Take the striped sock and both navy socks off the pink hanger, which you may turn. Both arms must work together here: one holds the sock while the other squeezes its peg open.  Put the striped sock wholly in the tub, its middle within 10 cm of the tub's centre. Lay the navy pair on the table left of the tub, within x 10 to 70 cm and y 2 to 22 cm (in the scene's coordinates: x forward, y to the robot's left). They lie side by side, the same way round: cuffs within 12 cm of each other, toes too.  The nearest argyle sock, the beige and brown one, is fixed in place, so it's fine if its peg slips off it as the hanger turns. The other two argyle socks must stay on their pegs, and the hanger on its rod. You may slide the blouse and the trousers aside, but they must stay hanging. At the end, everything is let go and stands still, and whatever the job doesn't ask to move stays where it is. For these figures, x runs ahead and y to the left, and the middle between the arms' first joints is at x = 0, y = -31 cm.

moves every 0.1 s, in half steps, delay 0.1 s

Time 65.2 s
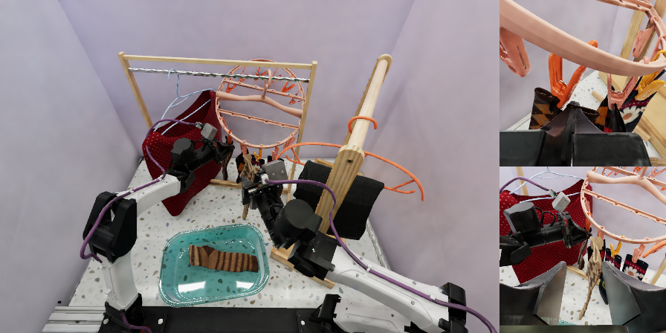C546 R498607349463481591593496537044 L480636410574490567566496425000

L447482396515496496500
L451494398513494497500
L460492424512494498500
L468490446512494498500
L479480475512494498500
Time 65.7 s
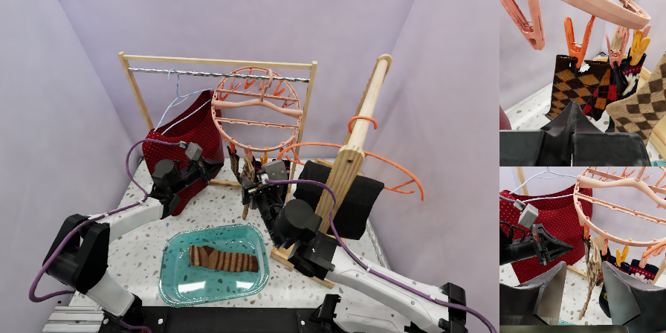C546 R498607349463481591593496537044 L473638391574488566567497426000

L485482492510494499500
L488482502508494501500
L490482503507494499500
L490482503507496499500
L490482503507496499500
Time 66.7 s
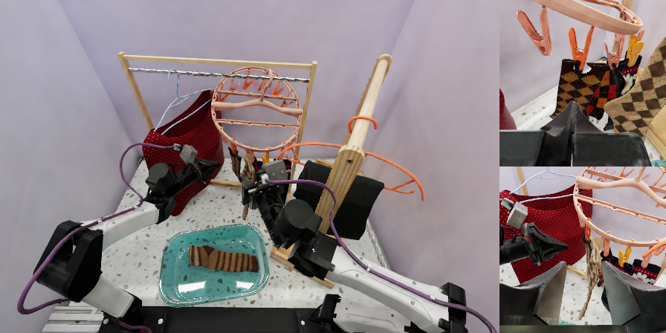C546 R498607349463481591593496537044 L471635389572484567568499427000

L501506502
L501504502
L501506502
L501504502
L501504502
L501504502
L501504502
L501504502
L499496508501500502518
L497486515503498503518
L494462534505494506534
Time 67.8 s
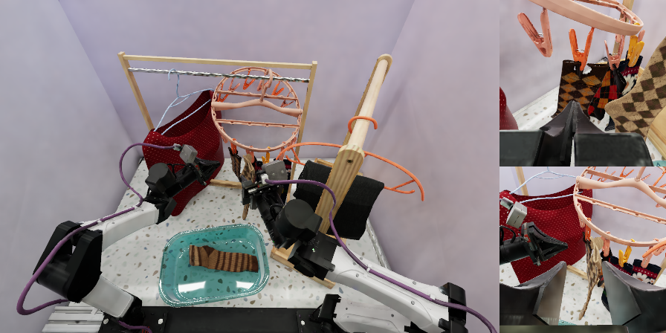C546 R498607349463481591593496537044 L471635389572484568569500427009

L490438550508492509520
L489420564512488511523
L487426571510486512511
L498456569503488513508
L507480567497490513500
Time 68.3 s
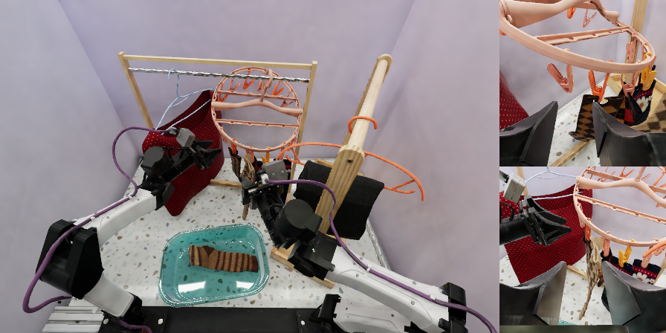C546 R498607349463481591593496537044 L469618399569479570572510432045

L520498561495494509500
L529506554492496506500
L537508547494498505500
L542504543494498502500
L538500533
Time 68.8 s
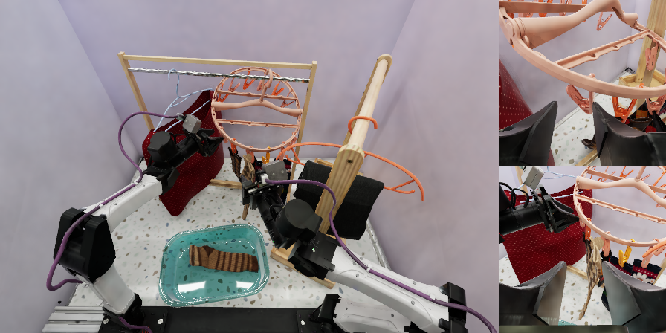C546 R498607349463481591593496537044 L471617409567483573575512434045

L533500524
L524502514497500503484
L519502507498500501484
L520500502498500501479
L521500500500502500490
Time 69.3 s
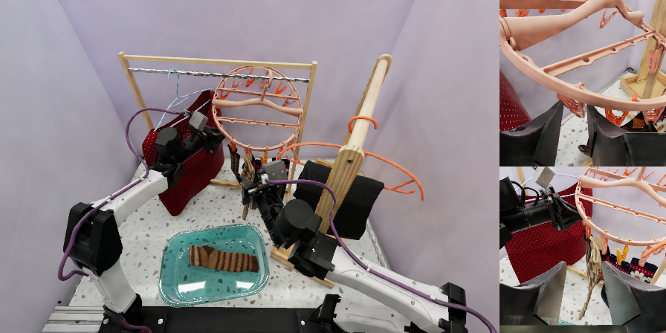C546 R498607349463481591593496537044 L474618411566484573575512435029

L520500499500502500493
L520500499
L518500500
L517500501
L514498501
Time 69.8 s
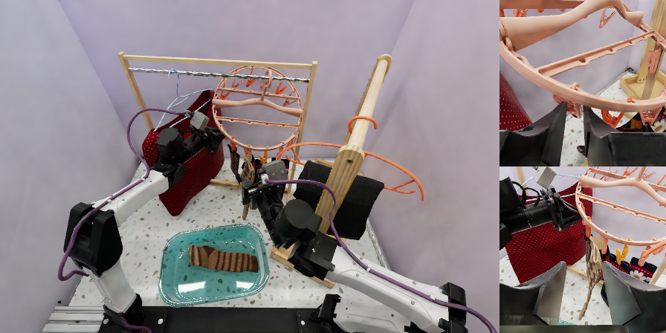C546 R498607349463481591593496537044 L475618411566484573575512435021

L510498502
L500496503
L494494505
L487492506
L484488503
L475488505
L471486506
L471484503500500500500
L472482500
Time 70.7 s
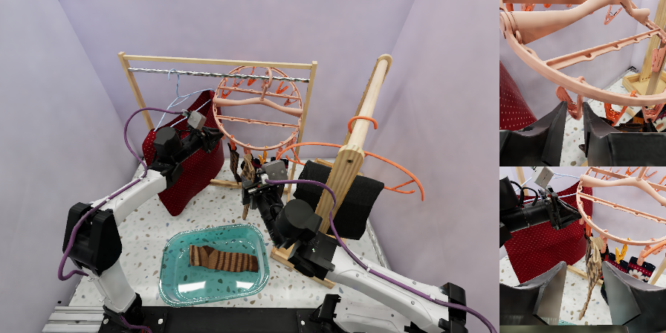C546 R498607349463481591593496537044 L471618413565485574576512436021

L475482498
L475480495502502499500
L479478494
L481478493
L479478491503502497500
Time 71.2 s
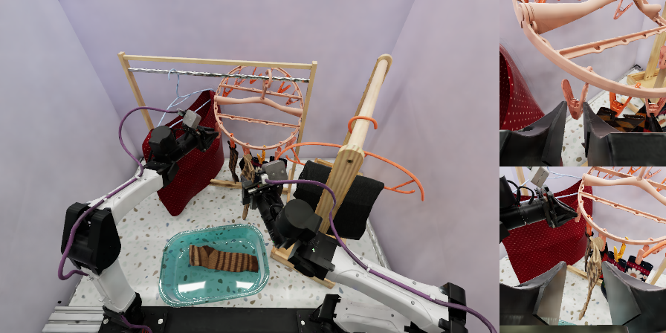C546 R498607349463481591593496537044 L467619414565486575576512437021

L479476491
L481476490
L483476489502500496500
L490476485
L494476484
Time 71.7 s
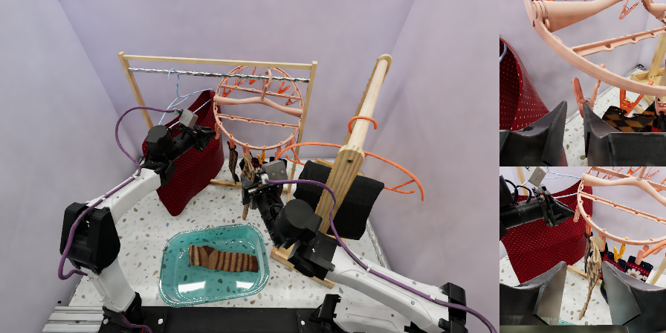C546 R498607349463481591593496537044 L464619415564486576577512438021

L494476484
L496478485
L496478485
L496478485
L496480485
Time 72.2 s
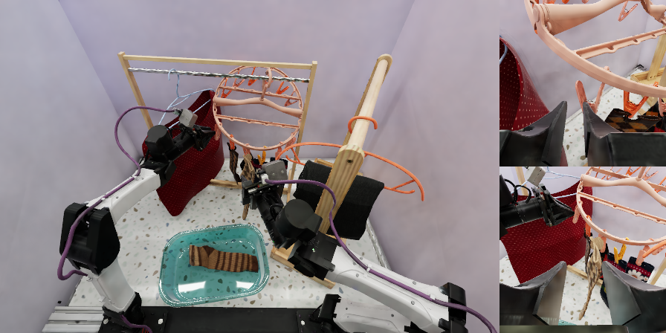C546 R498607349463481591593496537044 L464618415564485576577512438021

L498486488
L500500494
L503510500
L503518503
L503516503
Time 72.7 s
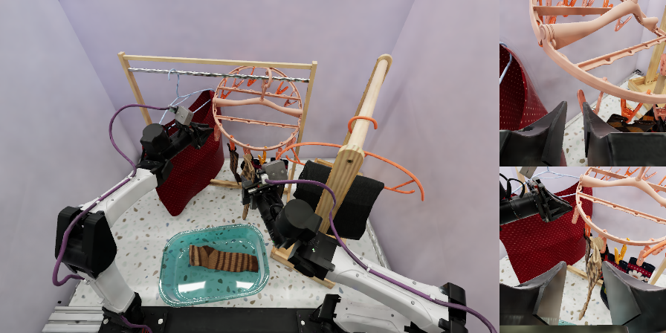C546 R498607349463481591593496537044 L463613413564482575577512437021

L501516504
L501510504
L501508504
L501508504
L501508504
L501508504
L498508501498500501519
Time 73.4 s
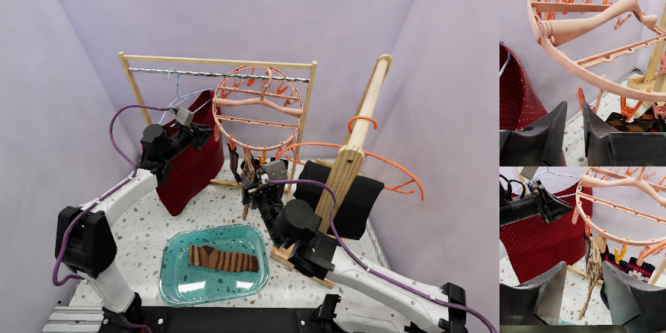C546 R498607349463481591593496537044 L463614413564483575577512437021

L495510497498500501519
L495514491501504510523
L496518483504506517510
L509512482509510526506
L520510483513512534500
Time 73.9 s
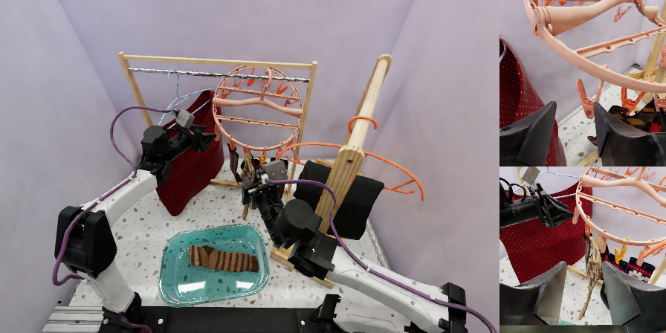C546 R498607349463481591593496537044 L463619412566488574575514435048

L529496494514512530500
L536484506514510522500
L542468519514506514500
L547472528512504508500
L543484524508504506500
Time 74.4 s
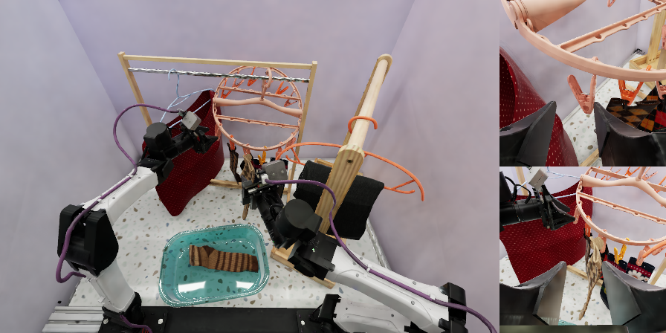C546 R498607349463481591593496537044 L467619414571492570570525433048

L532490520505502503500
L520486512505500503485
L514478507507500502485
L514474504510498502473
L514474501510498502483
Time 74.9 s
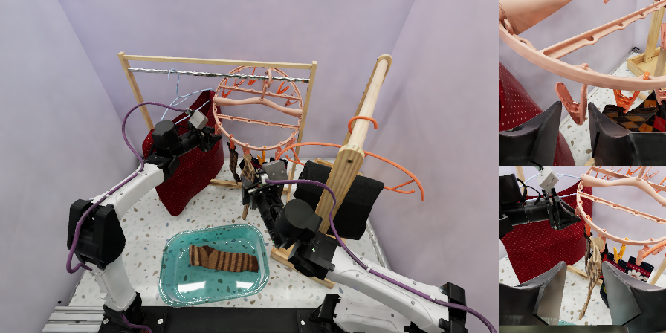C546 R498607349463481591593496537044 L470622415572495569568524431030

L514474501510498502481
L516476500508500501484
L516476500508500501487
L514476498508500501487
L514476498508500501487
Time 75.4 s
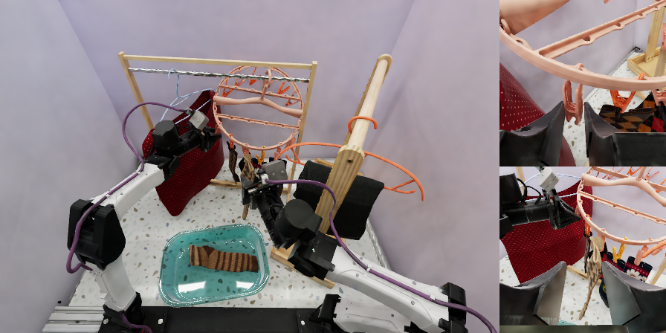C546 R498607349463481591593496537044 L470622415572495570568525431024

L516476500508500501490
L513474500508498501490
L510472499508498501490
L503466500508500501490
L496462501507500499490
L490456503507500499490
L483452504509500498490
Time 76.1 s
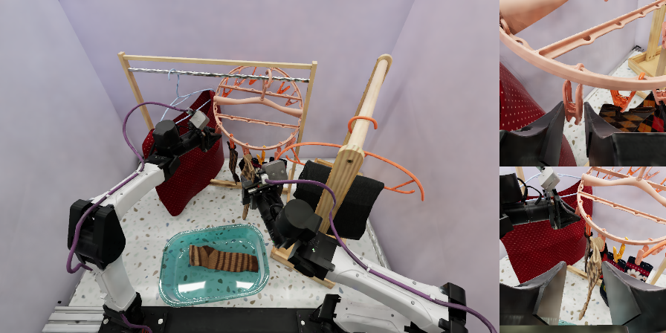C546 R498607349463481591593496537044 L470622415571496570569525432024

L481450503510500499490
L475452505510498499490
L468454506510496499490
L464458507509496498490
L461460507509494498490
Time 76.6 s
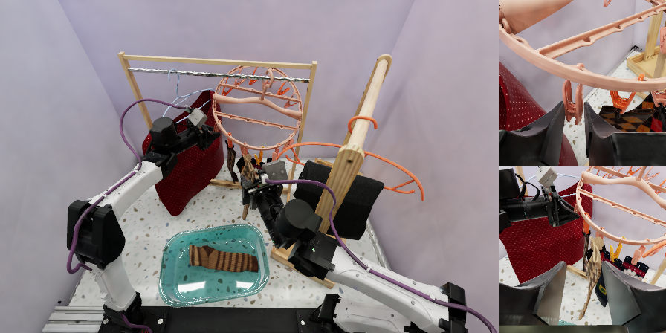C546 R498607349463481591593496537044 L469620415572496569567525431024

L457460508509492498490
L455460509509490498490
L454460507509490498490
L457460508509488498490
L455458506509488498490
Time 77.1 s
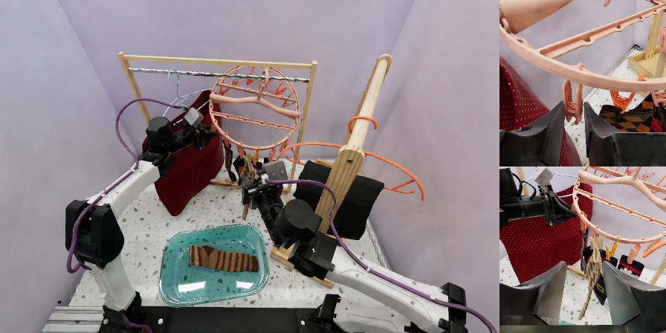C546 R498607349463481591593496537044 L466620416573496568567525430024

L454458507509488498490
L455458506509488498490
L455458506510488497490
L460458505510486497490
L464458504510488497490
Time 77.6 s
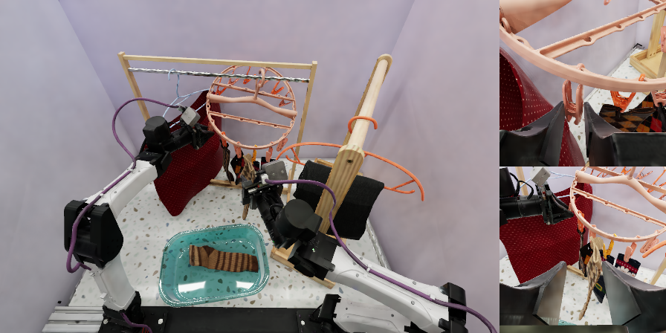C546 R498607349463481591593496537044 L463620417572496569568525431024

L466458503510488497490
L466458503510488497490
L466458503510488497490
L467458501510488497490
L470460502509488498490
L477466501509490498490
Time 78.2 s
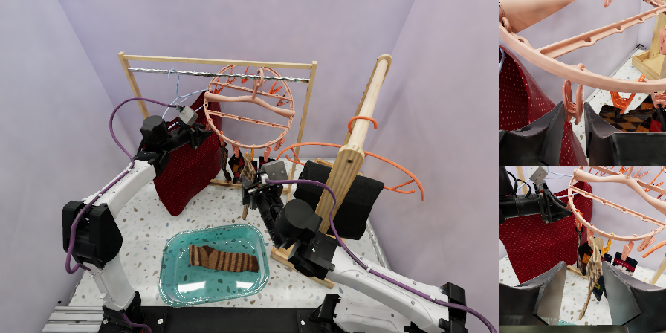C546 R498607349463481591593496537044 L460618417571495570569526432024

L487476503506492498490
L495488504504494499490
L500496506
L501498504
L501498504
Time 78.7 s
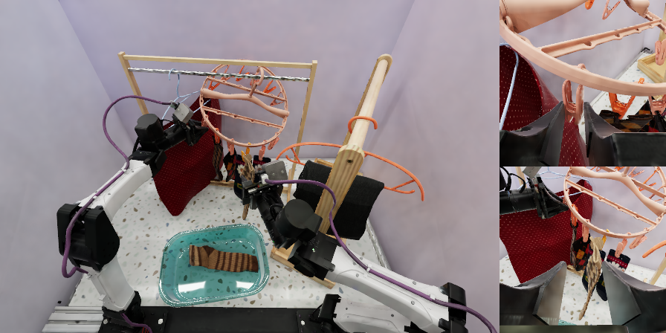C546 R498607349463481591593496537044 L458615417569493572571527435024

L503500503
L504502502
L506502500
L506504500
L506504500
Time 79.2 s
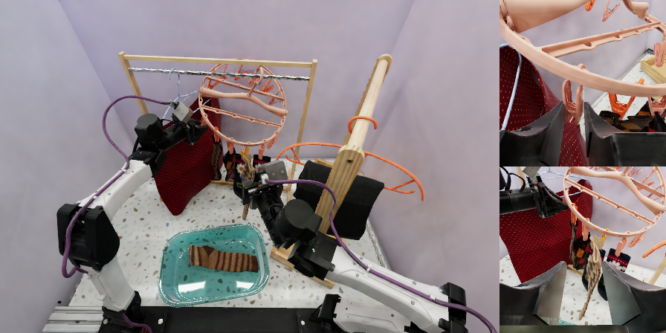C546 R498607349463481591593496537044 L458614417568492573572528436024

L506504500
L506504500
L504504499
L507506499
L509508498499502498490
L514514498498502494490
L519520497497502490490
L523528496496502485505
L526532497493502482500
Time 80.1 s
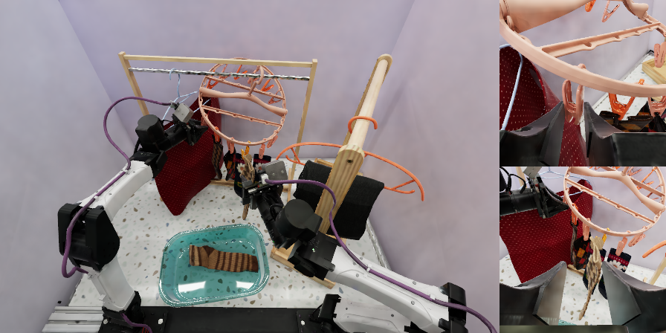C546 R498607349463481591593496537044 L458615418567490574573527437024

L527532495493502482500
L527530495495504481500
L529530494495504481500
L530530496495504481500
L530532496495504481506
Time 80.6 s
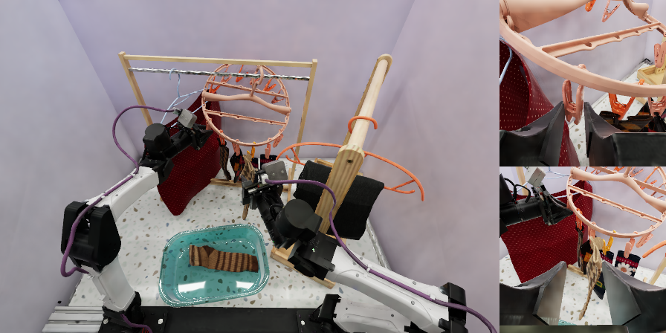C546 R498607349463481591593496537044 L462619417565485574576520438024

L533534496493506482500
L530534498493506485500
L526536499493506488500
L521534500494506492514
L516530500493506495513
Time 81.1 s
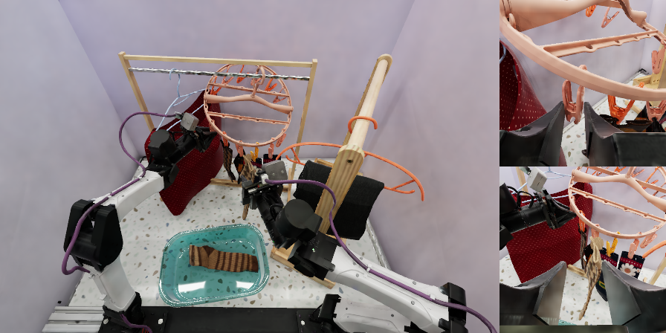C546 R498607349463481591593496537044 L465620416562479575578513439026

L514532501493508498519
L516542500488512502509
L518548500487514503506
L517548501487512503500
L519544497488512505500
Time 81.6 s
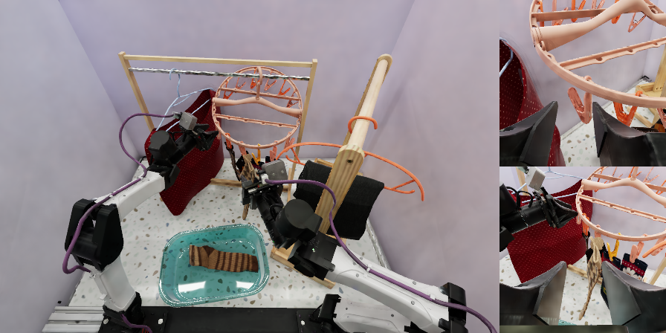C546 R498607349463481591593496537044 L464618417560476576580512441045

L519540495488512505500
L514538488490514506500
L506540482488514507500
L490542466486512509500
L477542451485510510500
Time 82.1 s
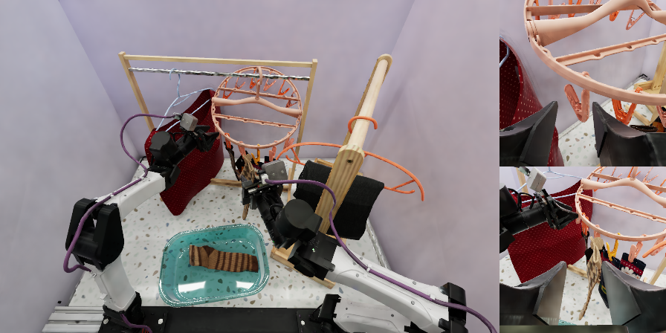C546 R498607349463481591593496537044 L465621417561478576579511440045

L469532429485510507470
L469510414490510503470
L482492426494512502478
L500500432495514497483
L511514444492514496485
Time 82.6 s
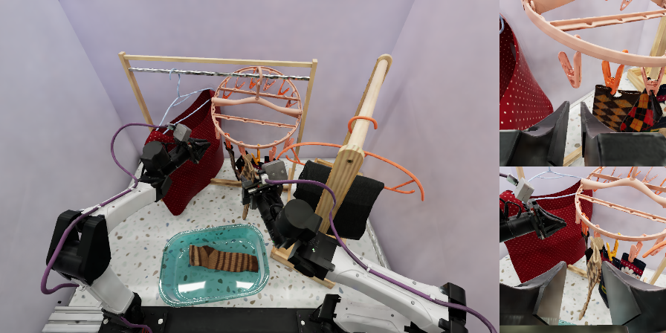C546 R498607349463481591593496537044 L460624406563483576578509438009

L513534444488512495491
L518524446491512495500
L517502449496512493500
L517488457502512493500
L516486460503512495500
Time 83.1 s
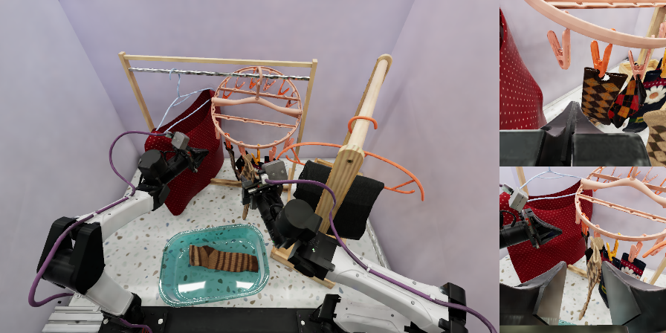C546 R498607349463481591593496537044 L460631401563487576577502436000

L516492463502510496500
L518498462499510496500
L518498462499510496500
L516496463499510496500
L511494470500508497500
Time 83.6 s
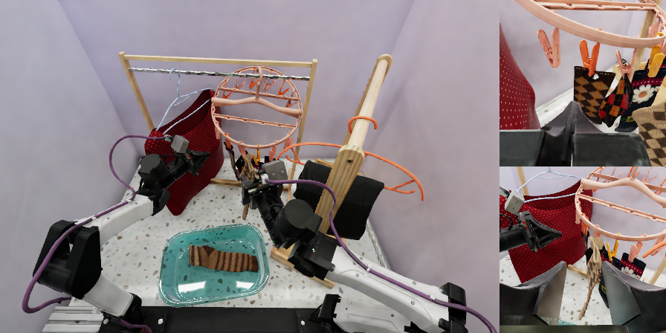C546 R498607349463481591593496537044 L461632397565485575576500435000

L509492477502506499500
L509492479502506499500
L507492481500506500500
L506494482500506500500
L506496482500506500500
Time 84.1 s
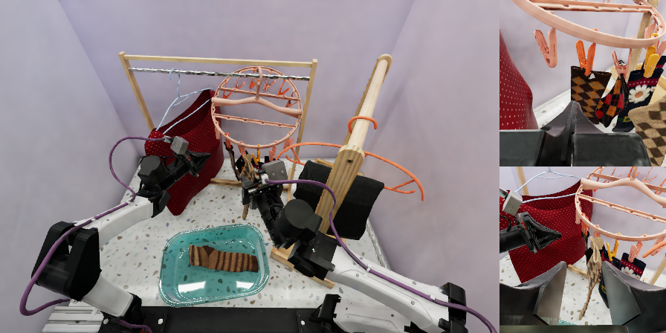C546 R498607349463481591593496537044 L462631396565484575575499434000

L507496484500506500500
L507500486
L505504493
L505506496
L504506499
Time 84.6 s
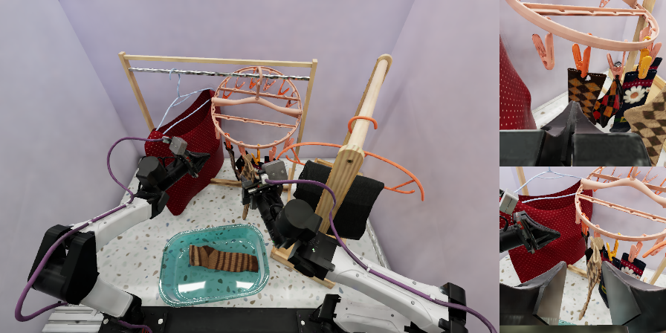C546 R498607349463481591593496537044 L462630394566483574575500433000

L503506500
L501504502
L500504503
L500504503
L500504503
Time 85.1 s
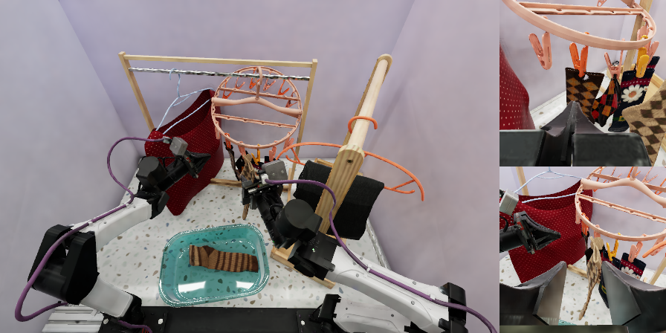C546 R498607349463481591593496537044 L462630394566484573574500433000

L500504503
L500504503
L500504503
L500504503
L500504503
L512502505
L523500509502500499500
L551494517506502495500
L571490529509504492500
L562478534512500490500
L557458541517498489500
L553442544520496486500
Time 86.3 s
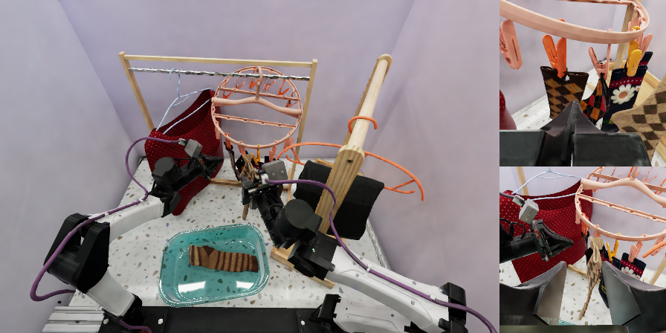C546 R498607349463481591593496537044 L475636396571486569570497428000

L551432554520494486500
L549440555515494490500
L531450555512494493500
L513454557509494495500
L492462556506494495500
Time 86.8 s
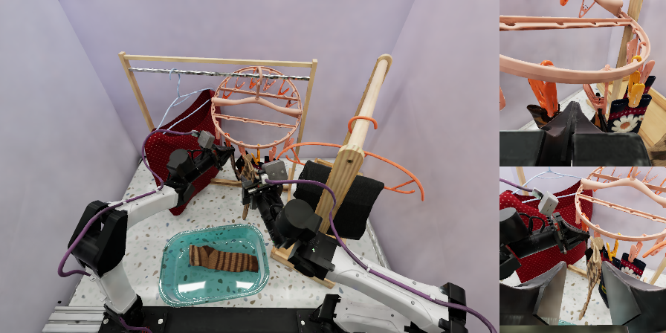C546 R498607349463481591593496537044 L484629403570478568569499428000

L477470556503496497500
L465476555
L454474560
R488506507498502501500 L455472561502500499500
R478510514497504503500 L462472558
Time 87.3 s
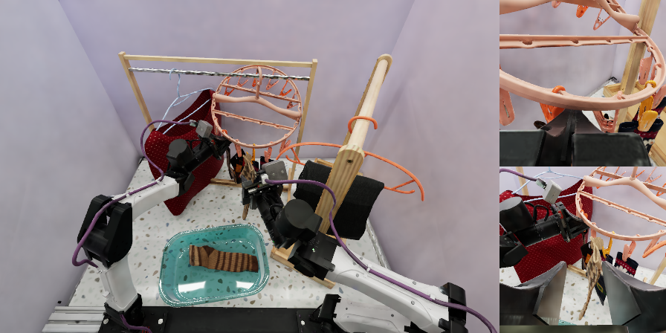C546 R498607349463481591593496537044 L481625412569476569570499429000

R453520529494508505500 L474474553
R438524539495512509500 L479472546502506499500
R441516536496512514500 L484472537503506500500
R445514541497516518505 L486470533504504499500
R452506543498520523505 L489468530506504498500
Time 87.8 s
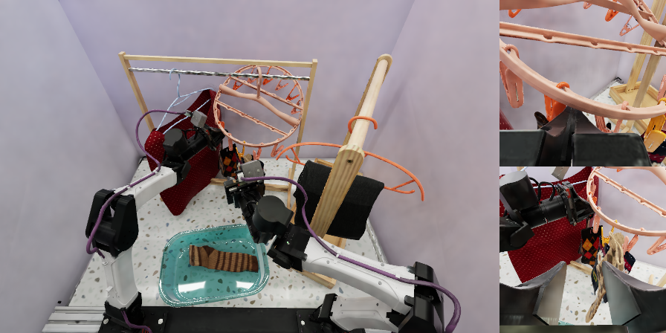C546 R486617355465487593594494534045 L476623422570478568569498428000

R455496543499522524500 L492468528506502498500
R455506549499524524500 L493466529506502498500
R458514553501526523500 L492464528509502498500
R467510548501524523500 L492464525509502498500
R474514556501530517500 L491462526509502498500
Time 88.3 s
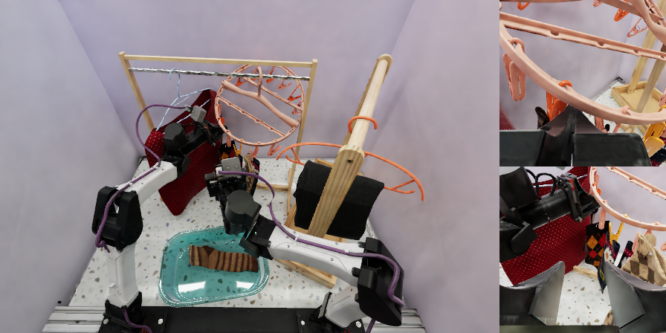C546 R475622365478487597597501523049 L475622427571479567568497427000

R483514564502534514500 L492462528509502498500
R494502555503530513500 L492462522509502498500
R506510560504534505500 L491466518509502498500
R523512562505536496500 L493468511509502498500
R523504559505534496500 L495468509509502498500
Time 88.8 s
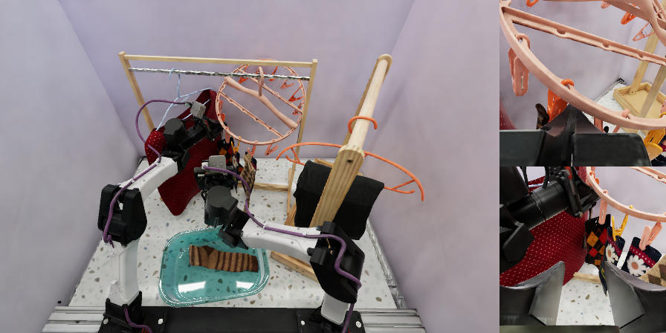C546 R470626375491485599599504510049 L475621430571479567568497427000

R522510554504532492500 L494468508510500497500
R520510543502528490500 L494470505510500497500
R518506537501526492500 L493470504510500497500
R519506531501522492500 L494470505510500497500
R517506527499520493500 L494470505510500497500
